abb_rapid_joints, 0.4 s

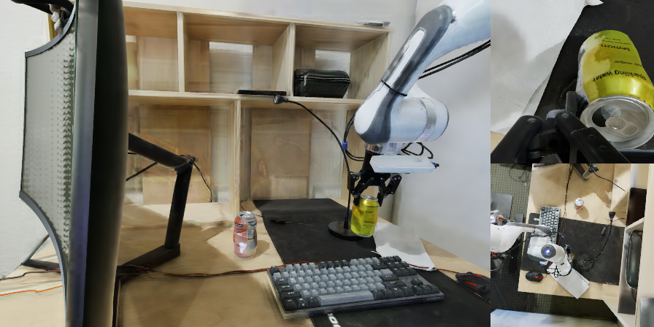R joints -10 20 2 -123 -3 158 4, 634 -86 152, 26 -5 -97, 19 98 0, 63. Camera 18 385 363, 98 -16 -14, -16 -99 2
MoveAbsJ [-9.8,20.0,2.0,-122.6,-3.3,158.4,4.1], vmax, fine, tool0;
g_MoveTo 63.2;

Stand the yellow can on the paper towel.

MoveAbsJ [-14.8,22.2,1.2,-118.6,-0.8,156.6,-0.5], vmax, fine, tool0;
g_MoveTo 62.3;
